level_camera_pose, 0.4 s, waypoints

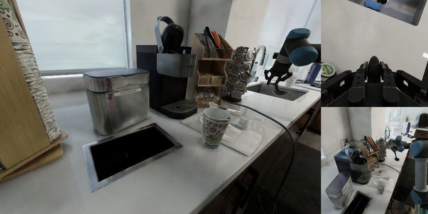R 711 164 803, 23 89 40, 86 0 -51, 25. Camera 305, 1 40 91, 100 -3 0
R678541451523589540586500449025

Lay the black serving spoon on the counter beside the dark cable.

R692564450524592530581498441000
